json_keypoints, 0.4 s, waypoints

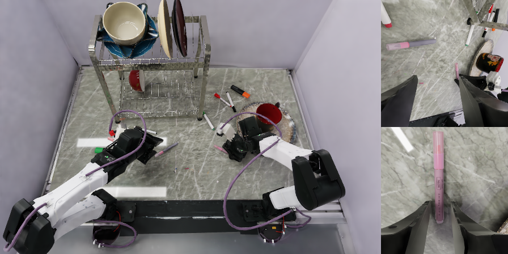R 241 -186 18, 28 44 -85, 85 -52 1, 32. L 229 131 120, 69 -32 -65, 48 -47 74, 61. Camera -172 20 956, 50 -3 -87, -1 -100 2
{"right": {"points": [208.2, -239.5, 120.0, 219.1, -172.8, 17.5, 263.5, -199.7, 17.8]}, "left": {"points": [146.7, 169.4, 197.8, 248.5, 111.5, 149.7, 209.7, 149.7, 89.7]}}

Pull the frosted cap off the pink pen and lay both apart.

{"right": {"points": [205.0, -241.6, 116.8, 227.3, -185.1, 12.8, 244.4, -195.6, 12.7]}, "left": {"points": [149.7, 124.7, 187.0, 253.8, 65.4, 146.1, 218.4, 100.7, 83.4]}}
